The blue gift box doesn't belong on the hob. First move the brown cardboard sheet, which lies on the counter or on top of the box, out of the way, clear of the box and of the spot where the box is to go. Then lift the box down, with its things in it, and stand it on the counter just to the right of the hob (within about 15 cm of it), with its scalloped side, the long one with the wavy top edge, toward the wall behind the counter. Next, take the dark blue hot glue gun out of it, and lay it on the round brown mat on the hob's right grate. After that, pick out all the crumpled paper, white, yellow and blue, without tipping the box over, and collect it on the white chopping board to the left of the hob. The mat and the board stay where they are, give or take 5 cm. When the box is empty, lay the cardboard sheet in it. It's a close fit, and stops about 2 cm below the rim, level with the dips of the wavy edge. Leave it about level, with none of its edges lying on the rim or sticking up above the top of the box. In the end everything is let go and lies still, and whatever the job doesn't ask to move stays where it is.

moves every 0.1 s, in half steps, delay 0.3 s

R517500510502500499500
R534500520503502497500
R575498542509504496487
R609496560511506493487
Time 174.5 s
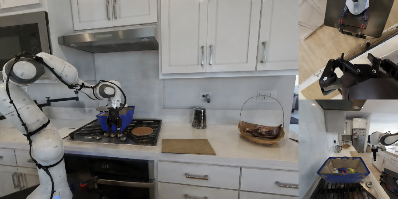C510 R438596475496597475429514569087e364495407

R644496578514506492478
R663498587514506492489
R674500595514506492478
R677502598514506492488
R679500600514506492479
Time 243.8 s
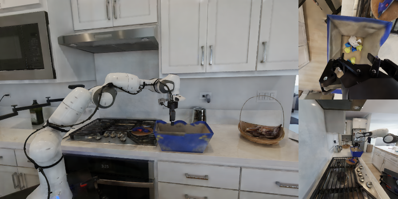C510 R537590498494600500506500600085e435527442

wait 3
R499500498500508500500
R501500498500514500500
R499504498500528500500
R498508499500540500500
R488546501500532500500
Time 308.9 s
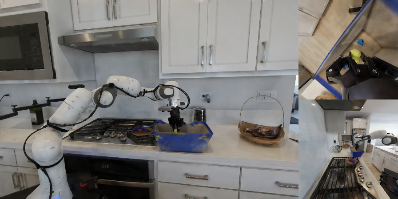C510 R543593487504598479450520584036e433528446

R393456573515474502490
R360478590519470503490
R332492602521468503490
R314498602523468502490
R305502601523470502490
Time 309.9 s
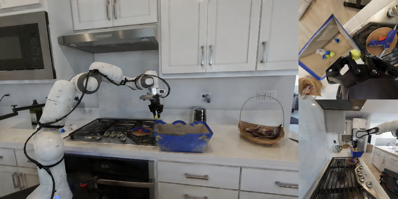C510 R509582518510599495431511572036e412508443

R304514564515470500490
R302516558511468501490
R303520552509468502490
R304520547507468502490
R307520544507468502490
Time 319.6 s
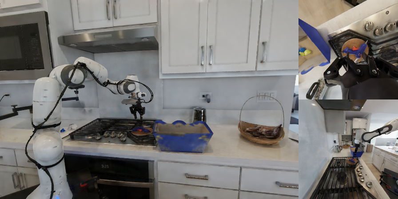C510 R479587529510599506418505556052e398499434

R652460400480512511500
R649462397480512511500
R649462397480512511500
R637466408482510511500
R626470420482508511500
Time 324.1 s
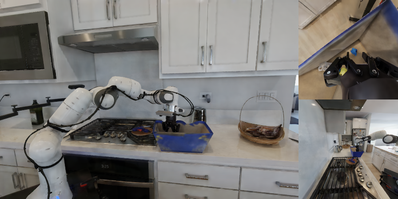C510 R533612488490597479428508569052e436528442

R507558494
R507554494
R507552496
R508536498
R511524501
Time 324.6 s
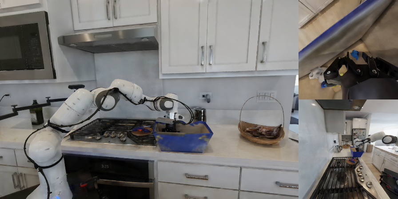C510 R532623487490597479428508569052e437530442

R511514503
R514508505
R514508505501502498460
R513508503501502498460
R511508503501502498460
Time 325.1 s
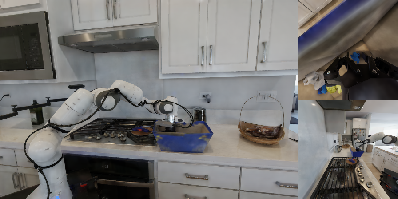C510 R531627486490597479428508569052e437530442

R509508504501502498461
R507506502501502498470
R505504503500500500470
R505504503500500500470
R502502501
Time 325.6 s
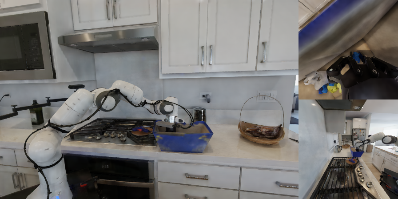C510 R532628486491597479429508570030e438530442

R502502501
hold
hold
hold
hold
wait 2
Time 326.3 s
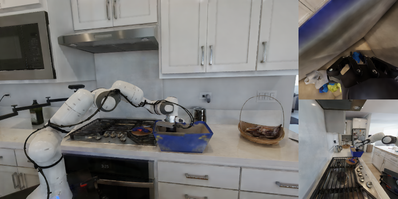C510 R533628487492598480429509570030e438531442

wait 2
R498502499
R498502499
R499482502
R500460508
R501428510
R501398512
R500356506
R496326501
R493304498
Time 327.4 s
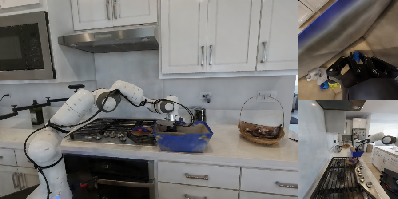C510 R534624488492598480429508570030e438531442

R490292494
R480312503
R474338513500494500490
R451386535504490499490
R434422555509484496490
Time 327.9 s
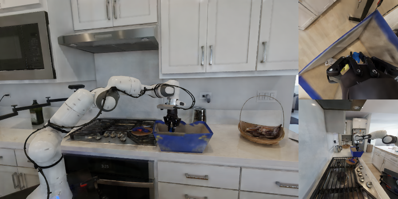C510 R535595489491598480431508572030e437530443

R399460580515482494490
R366480595518480491490
R333492604520482491490
R311498599522482490490
R302504589522484490490
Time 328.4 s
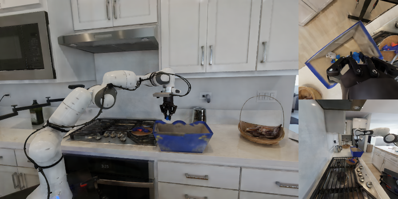C510 R529578499496599486427506568030e432525443

R301510577522484488490
R300516565520484491490
R300520557518484491490
R299522546515480494490
R301524538509478496490
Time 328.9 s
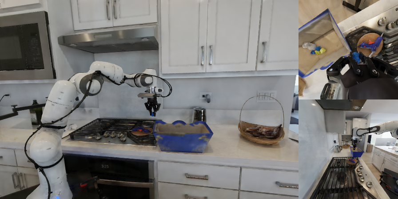C510 R502579525503600501419502558030e415508439

R301526529507476496490
R304528525505476497490
R305528522505476497490
R307528522505476497490
R309528521506476498490
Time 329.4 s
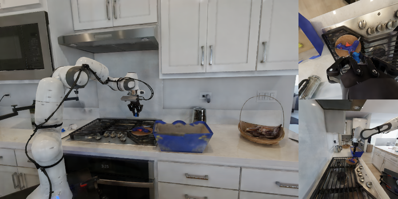C510 R467584540505600509411500545030e398500435

R313528520504476499490
R314526518504474499490
R317526519506474498490
R316524517506474498490
R318524515506474498490
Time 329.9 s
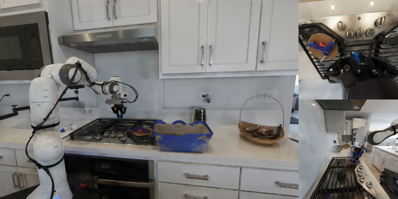C510 R428590552503599512403500525030e387497434

R319520510508472500490
R321518510510472499490
R322516507515470500490
R322516505517468502490
R320516500519468503490
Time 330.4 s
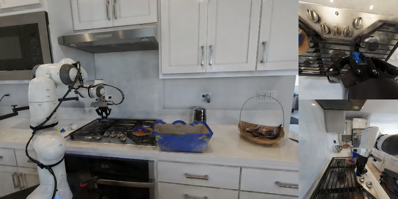C510 R396594559500599515400499507030e382497435

R321514497520466505490
R322512493520464505490
R326512492522462505490
R327512494522460505490
R327514494521460503490
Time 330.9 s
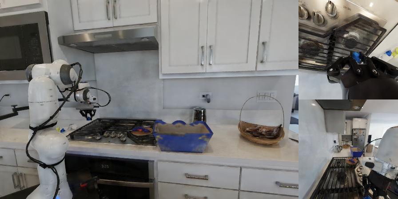C510 R359596564494596526401498485030e376497435

R335524502521458503490
R343536510521458503490
R378560524515470502490
R406578535507484502490
R438594549502494501490
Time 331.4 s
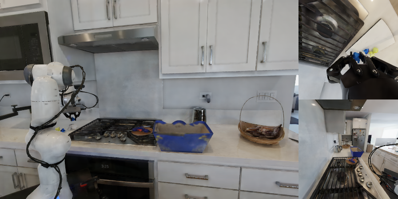C510 R323597565483592536408498460029e374498439

R459606556
R475600548
R484590535
R493570520
R499554511
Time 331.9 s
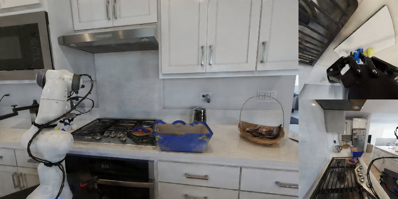C510 R307611571478590538413499451029e375505455

R503530505
R504512501
R506500500
R508494498
R508494498
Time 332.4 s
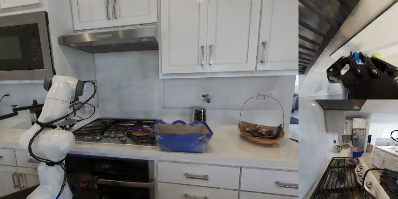C510 R304624575477590537413498451029e375513465

R509496496
R509496494
R509494494
R508492492
R506494492
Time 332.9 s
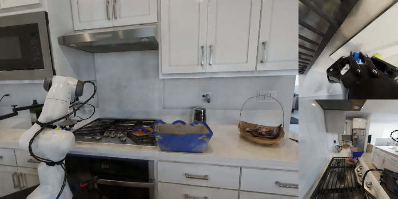C510 R304624576477590538413498451029e374513466

R506496490
R504500491
R502502493
R501504498
hold
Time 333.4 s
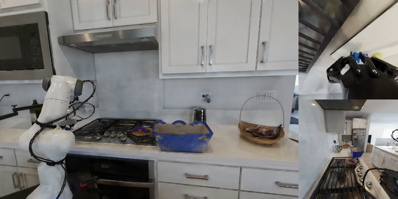C510 R305623575478589539413500451029e373512465

hold
hold
hold
R499500502500500500518
R499500502500500500518
R499500502500500500518
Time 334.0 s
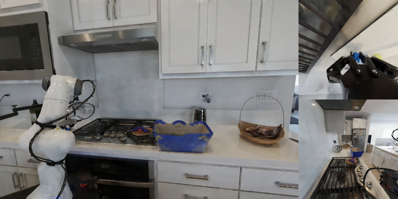C510 R305623574479590539413500451029e373512464

R499500502500500500511
hold
hold
hold
hold
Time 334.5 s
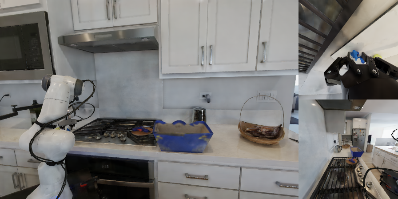C510 R305623574479590539413500451047e374512464

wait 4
R502482493
R507462486
R519426470
R533394454
R564396444493508498500
R589408437490518494500
R631442439484534496500
R658468442479546497500
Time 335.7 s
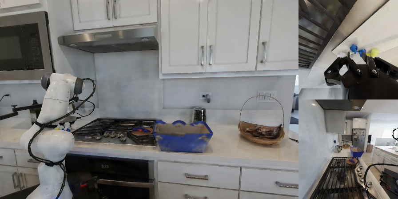C510 R306613574476588540412498453047e375509460

R682484446475556498505
R693490449473564501505
R693488449474568503507
R692486450474572505500
R689484448474572505500
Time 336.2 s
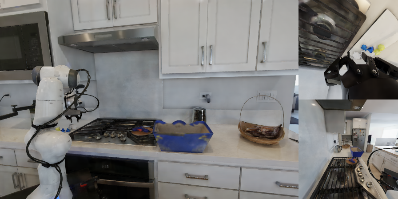C510 R330602570486592537403494477050e377500444

R687484447474572505500
R682482444475570507500
R676480446475570509500
R670474447478568510505
R668472448482566511505
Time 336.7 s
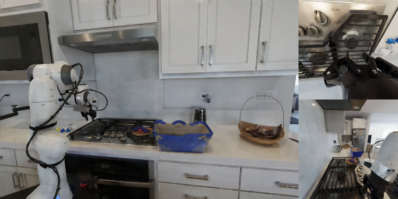C510 R368599565499596527403492523055e378497436

R664472447487562512500
R663472443490560511500
R660470441493560512500
R658468440495558512500
R656468439497558511500
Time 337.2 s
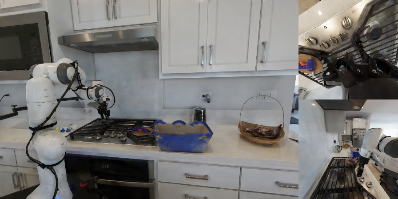C510 R407594556506599516424494565060e381496432

R653468437497556511500
R651468438497556511500
R651468438497554511500
R652468442497554511500
R656472447497554511500
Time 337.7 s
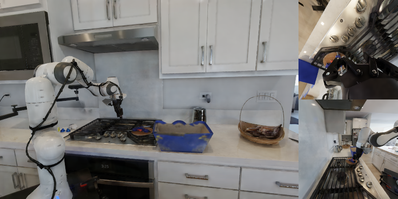C510 R438589546508599513450493587060e385496431

R660478448497554511500
R664484449497552511500
R666488446497548511500
R668492446499542511500
R667496444502536508500
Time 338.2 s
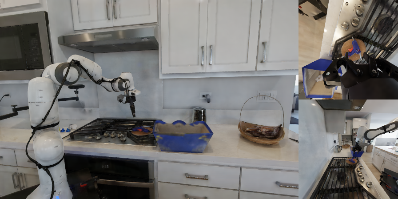C510 R469581533510599510485491598060e392497431

R667498442504532507500
R666502438504530507500
R663504437506528509500
R664504439506528509500
R662506441508528508500
